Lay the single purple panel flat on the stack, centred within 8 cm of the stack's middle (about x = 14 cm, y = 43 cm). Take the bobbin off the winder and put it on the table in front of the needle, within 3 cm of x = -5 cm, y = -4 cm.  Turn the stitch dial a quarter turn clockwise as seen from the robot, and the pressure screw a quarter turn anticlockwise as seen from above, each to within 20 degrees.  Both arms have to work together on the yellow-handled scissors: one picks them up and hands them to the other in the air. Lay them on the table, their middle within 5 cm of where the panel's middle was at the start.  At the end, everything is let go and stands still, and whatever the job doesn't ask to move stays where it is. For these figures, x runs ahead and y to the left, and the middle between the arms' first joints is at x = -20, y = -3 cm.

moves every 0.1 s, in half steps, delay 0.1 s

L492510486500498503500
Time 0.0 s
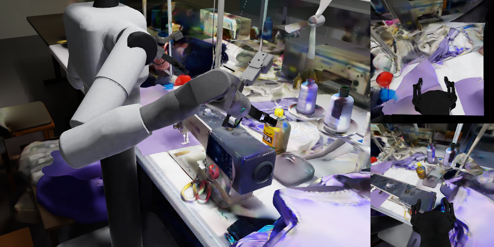C528 R552608468549559564579501439073e446597422 L501642658578559519524500403072e389627601

L487522470499498506500
L474544442497498510490
L463560423495494513490
L460568408493494515487
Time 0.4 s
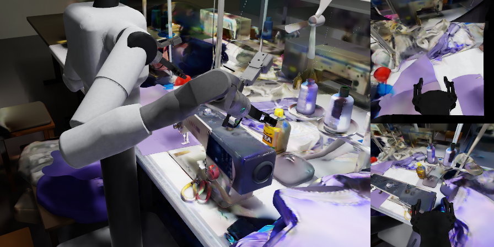C528 R552608468549559564579501439073e446597422 L497648651575563521527500404066e386628594

L460568404495496513492
L458568405493494515488
L457568403493494515492
L458568405493494515488
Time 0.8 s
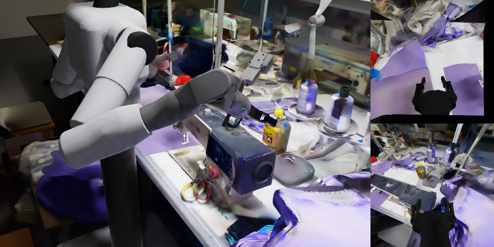C528 R552608468549559564579501439073e446597422 L488662633566572523532501405051e379627578

L459570407493494515492
L464566418495496511492
L467564428496498508500e466470458
L473552451496500505500e471476483
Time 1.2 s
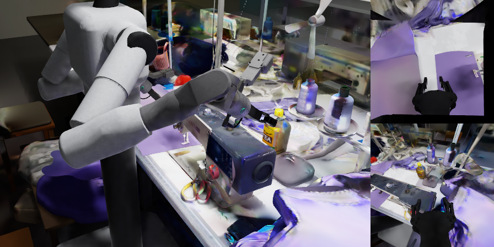C528 R552608468549559564579501439073e446597422 L481676617559577524536501407040e373623564

L481538469
L490520490
L495508496
hold
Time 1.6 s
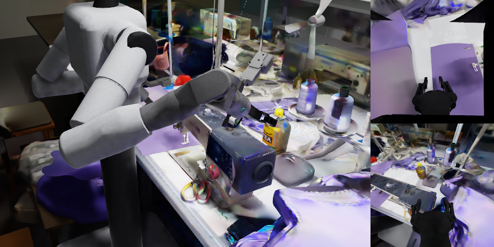C528 R552608468549559564579501439073e446597422 L478682611558579522535500406039e370620561

hold
L502504499
L503510498
L503512498
L506510498
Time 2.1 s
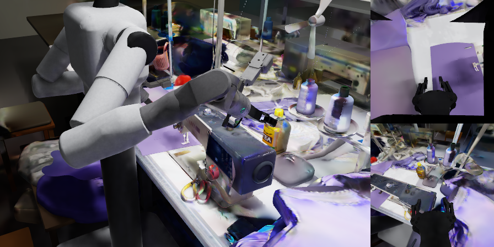C528 R552608468549559564579501439073e446597422 L478683611557579522535501406039e370620561

L506512498e498502518
L506512498e495502521
L502512499
L502512499
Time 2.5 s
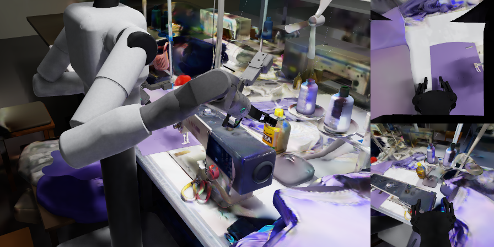C528 R552608468549559564579501439073e446597422 L478686611557579522536500407039e370620563

L502510499
L501510502
L501512502
L500510500e496500515
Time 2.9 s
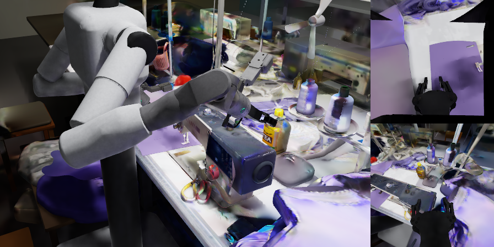C528 R552608468549559564579501439073e446597422 L479688611558579522536500407039e370620564

L502510499e495500518
L503512500
L502510499
L500510500
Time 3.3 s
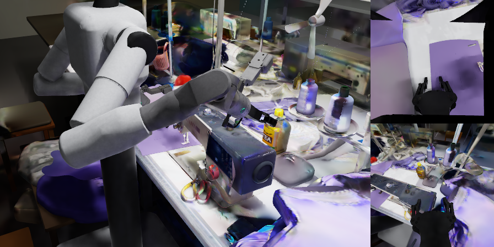C528 R552608468549559564579501439073e446597422 L479690611558579522536500407039e369620566

L501512502
L501512502
L500500500
L500500500
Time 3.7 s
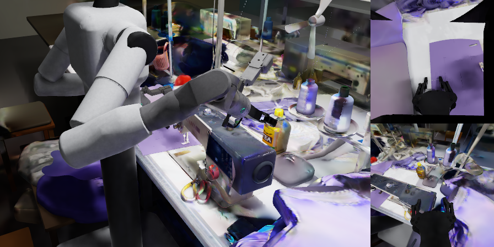C528 R552608468549559564579501439073e446597422 L479691611558578523536500407039e370621566

hold
hold
L500504500500500500461
L500506500500500500461
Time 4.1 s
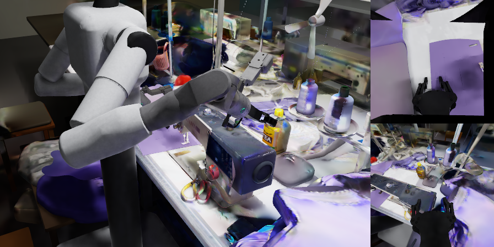C528 R552608468549559564579501439073e446597422 L479691611558578522536500407032e370621566

L497506500500500500475
L500502500500500500492
L500500500500500500492
L500500500500500500492
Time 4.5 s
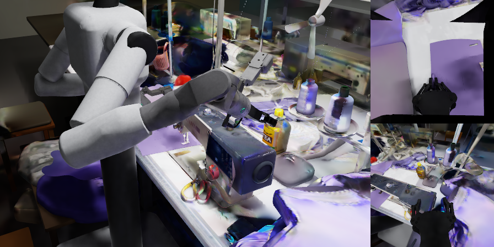C528 R552608468549559564579501439073e446597422 L479692611558578522536500407009e370621566

L495490511
L492480523
L484460550
L477444568
L472442583
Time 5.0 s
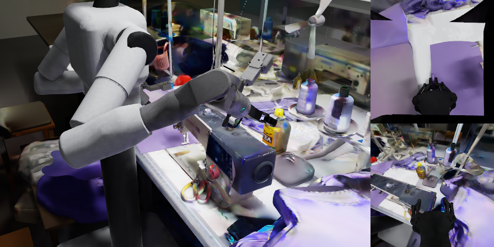C528 R552608468549559564579501439073e446597422 L477687617558579521535499406009e368620570

L471446588
L468460598
L467472606
L460488614
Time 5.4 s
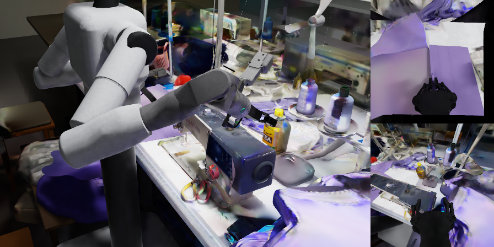C528 R552608468549559564579501439073e446597422 L470678634558579521535499406009e365618579

L460494618
L459498619
L458498617
L459502612
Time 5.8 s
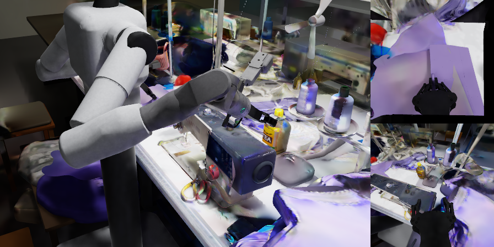C528 R552608468549559564579501439073e446597422 L462678657558579521535500406009e364615592

L462508607
L467518599
L468524593
L471530584
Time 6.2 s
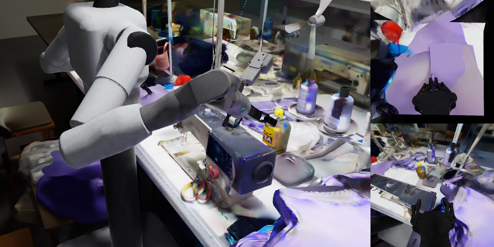C528 R552608468549559564579501439073e446597422 L455680678558578522535500406009e366612603

L473532577
L481524557
L486516539
L495508518502500499530
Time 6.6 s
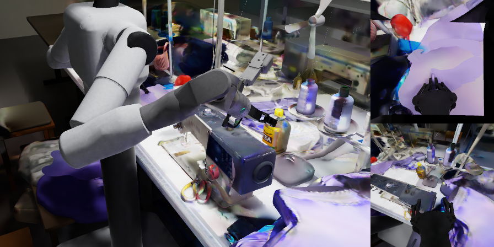C528 R552608468549559564579501439073e446597422 L450686691558578522536500407009e370611611

L500502507500500500530
L503500500500500500523
L503498500500500500505
L502500499
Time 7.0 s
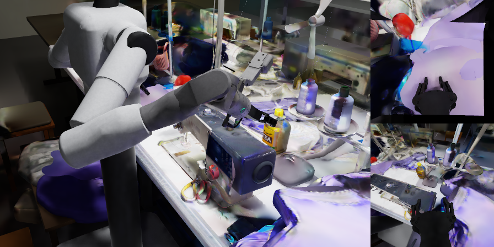C528 R552608468549559564579501439073e446597422 L449687693558578523536500407038e371611613

hold
hold
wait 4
L500484500
L502470499
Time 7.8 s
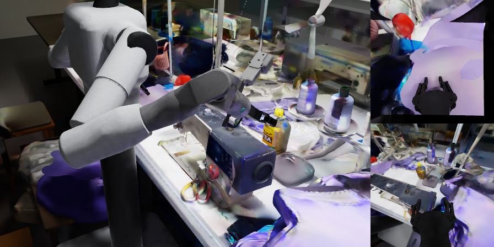C528 R552608468549559564579501439073e446597422 L449686693558578522536500407038e371610613

L511446485501508494500
L523428467500516490500
L538424442500528486500
L550426421501536480500
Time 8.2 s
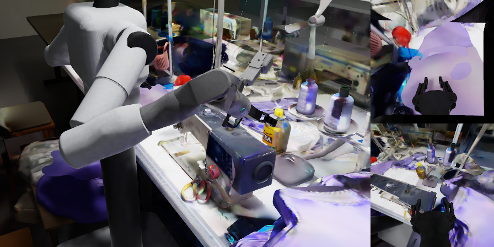C528 R552608468549559564579501439073e446597422 L454675687564575517527498404038e367608612

L556430412498540477500
L559432410498540477500
L560432412500540478500
L561430409498540477500
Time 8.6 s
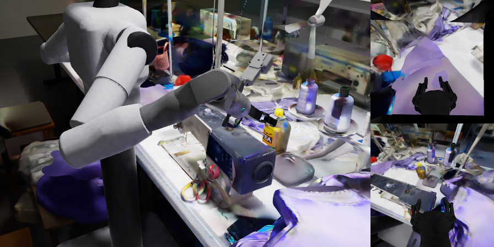C528 R552608468549559564579501439073e446597422 L466660668578562495498495400038e364605611

L560432407500540476505
L561434406500540476505
L559440403498542477500
L557444399497544478500
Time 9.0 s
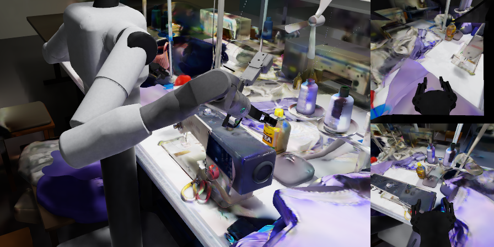C528 R552608468549559564579501439073e446597422 L479646648583547470467497406042e366605614

L552452393494546485500e526476555
L549458388494550487500e535466568
L541472384494554492500
L540476382491554494500
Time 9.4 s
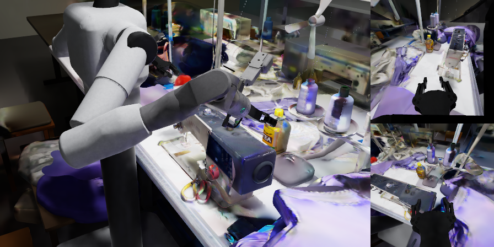C528 R552608468549559564579501439073e446597422 L489636624571536440436498423042e374603623

L541474381490554492500e586510547
L541474381490554490500e597506544
L538480383493554493500
L538478383491552494500
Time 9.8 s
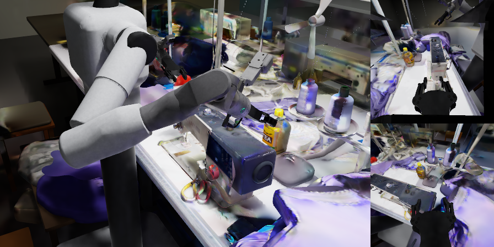C528 R552608468549559564579501439073e446597422 L497631599543527414411498455042e391604632

L528484414494538495500
L518494446499526496500
L510498476500512500500
L504500495
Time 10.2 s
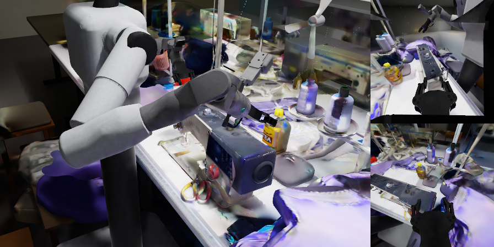C528 R552608468549559564579501439073e446597422 L501628582522521405402500478042e408599639

L502502503
hold
hold
hold
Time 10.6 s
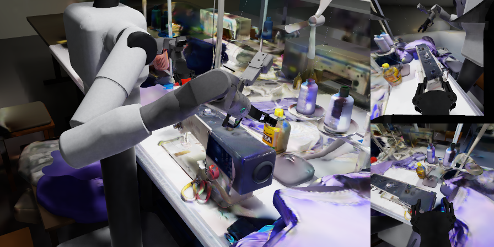C528 R552608468549559564579501439073e446597422 L502628582521522405402500479042e409599640

hold
L501502494500502500500
L501502487
L502504474502506499500
L504508463502510499500e528492505
L505508458500512500493e533488506
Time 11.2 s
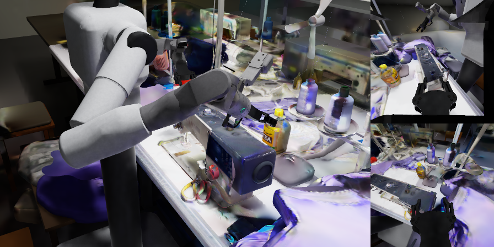C528 R552608468549559564579501439073e446597422 L502629579518522404402500481042e411599640

L505510462503512500493
L505506472502508499494
L502504482
L501504492501502502479e509488506
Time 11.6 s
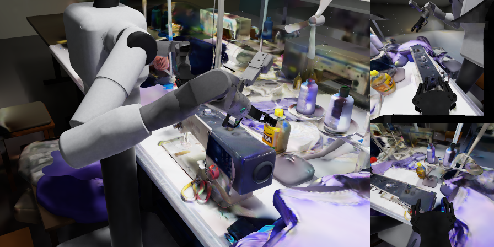C528 R552608468549559564579501439073e446597422 L503631572512523403401500488035e417598640

L499502496500502500480e507486507
L501502502502500499488
L498502504
L498502504
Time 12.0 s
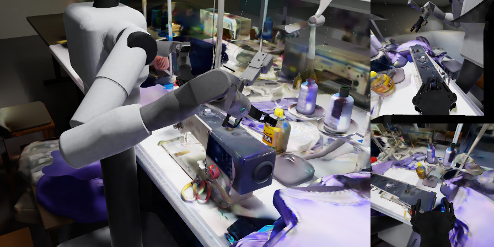C528 R552608468549559564579501439073e446597422 L503631570511522403401500489019e418597640

L498502504
L498502504501500502506
hold
hold
hold
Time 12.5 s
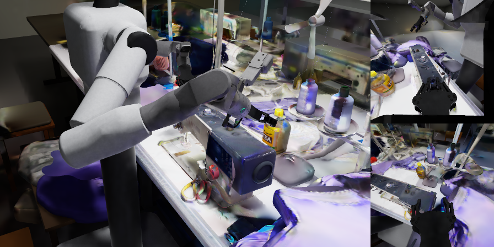C528 R552608468549559564579501439073e446597422 L503631570511523403401500489019e417597641

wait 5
L500502503502498499500
L500502503500492500500
L500502503500486500500e474478511
L501502504499476498500e459474514
L501502504499472498500
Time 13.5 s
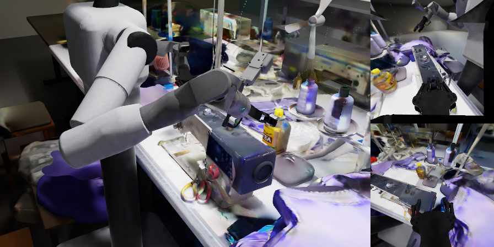C528 R552608468549559564579501439073e446597422 L504631571518522404402500481019e413595642

L500502503497466500500
L502502503497462500500
L500502503497462500500
L500502503497462500500
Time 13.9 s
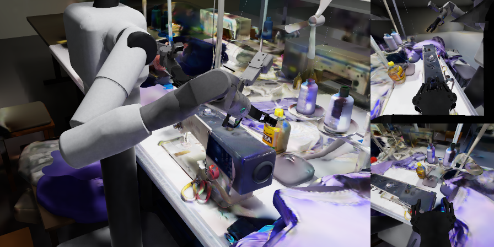C528 R552608468549559564579501439073e446597422 L504631571542520411410500457019e401590643

L500502503497462500500
L500502503497462500500
L498502501497462500500
L498502501497462500500
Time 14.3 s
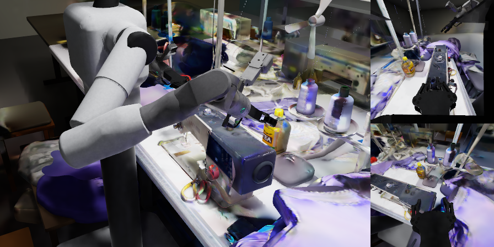C528 R552608468549559564579501439073e446597422 L505630571565518426425500434019e391586642

L498502501496462498500
L497502502496462498500
L497502502497462500500
L496502501497462500500
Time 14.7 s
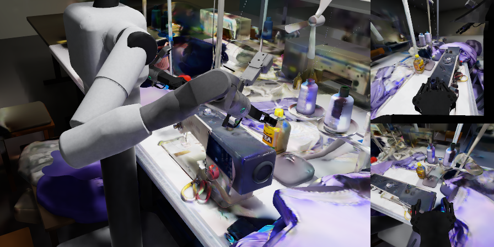C528 R552608468549559564579501439073e446597422 L506630572584515448447501415019e386584641

L497502500497462500500
L497502500496462498500
L497502500498462497500e493556473
L497502500497462500500e496566466
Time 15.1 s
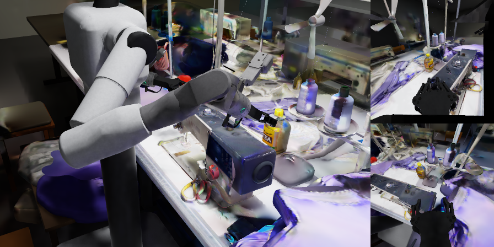C528 R552608468549559564579501439073e446597422 L506630573596512474473502404019e385590638

L497502500494464499500
L499502498496464498500
L498504497499470498500
L498504497497476500500
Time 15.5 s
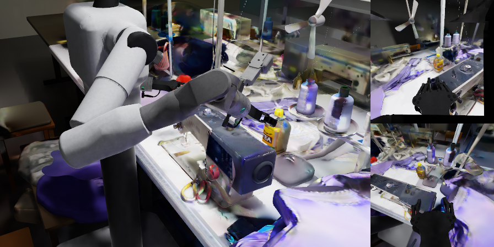C528 R552608468549559564579501439073e446597422 L506630574599510500500501400019e386603631

L498504497497484500500
L499504496497490500500
L499504496498496501524
L498504494498500501524
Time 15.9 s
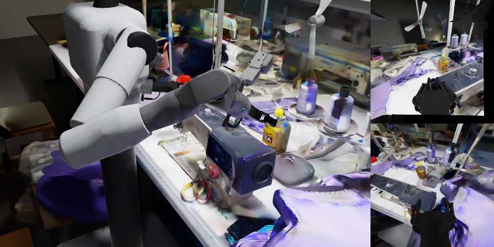C528 R552608468549559564579501439073e446597422 L506630574599509511511500401022e387610625

L499502498500500500516
hold
hold
hold
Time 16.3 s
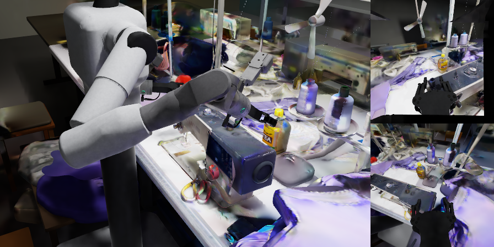C528 R552608468549559564579501439073e446597422 L506631574599510511511500401042e387610626

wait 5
R490506517502492499500 L497492500500508497500
R481510535502484499500 L497482500500516493500
R464522567504468499491e496470483 L488476511501530492500
R449530592509456499491e504458475 L479470519501544492500
R439540598508452501488 L457486543504548499500
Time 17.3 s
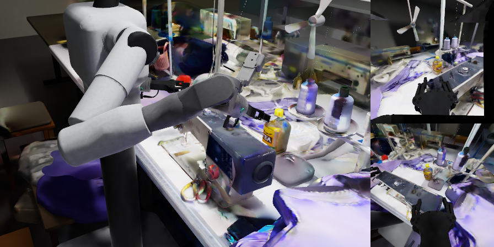C528 R547610479539556573588500453067e446595420 L504628573600505492492498400042e384599632

R440538603507450500493 L438500558507548507500
R441536605507448500490e554468469 L431524558513544515500
R441534605509448499493e571460465 L432536550516542516500
R439540598506452501489 L438554526518536519500
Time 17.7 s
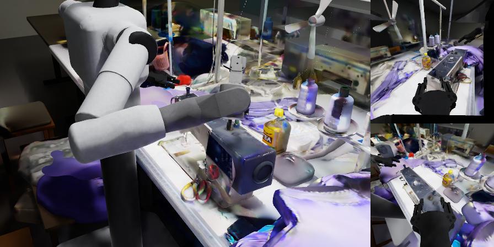C528 R535617500510551586599500488055e454590415 L490629581590512458458499409042e378570640

R443538596506454501492 L445568509522528521500
R454534588504468499494 L446574486522526524493
R466536580503482498500e574482494 L449578479522526524493
R472526558502490499500e551484496 L451578476520526522492
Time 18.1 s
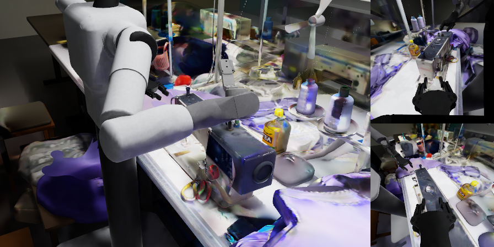C528 R526625519488547587599500514045e470586412 L478644580574534442438503422038e377563640

R478518538500494503500 L452580473520526522500
R491508519 L453578472518526522494
R496502505 L453576472518524522500
L467556481514518517500
